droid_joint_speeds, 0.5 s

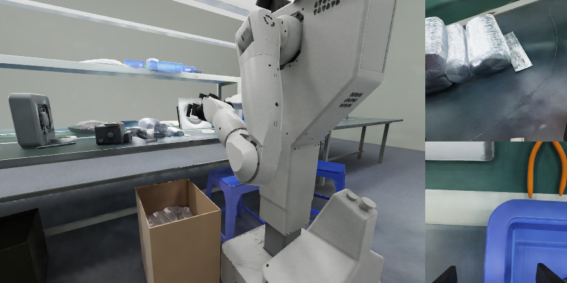R joints -62 -31 70 67 -98 -38 -41, 837 -140 62, 62 4 -78, 5 -100 -1, 52. L joints -26 16 2 -141 -3 45 1, 443 259 144, 94 3 -35, -8 -95 -30, 90. Camera -498 652 206, 86 -47 -20, -48 -88 0

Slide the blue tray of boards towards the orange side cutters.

[-0.04, -0.01, 0.10, -0.01, -0.05, 0.05, 0.00, 0.91, 0.00, 0.00, 0.00, 0.00, 0.00, 0.00, 0.00, 0.01]
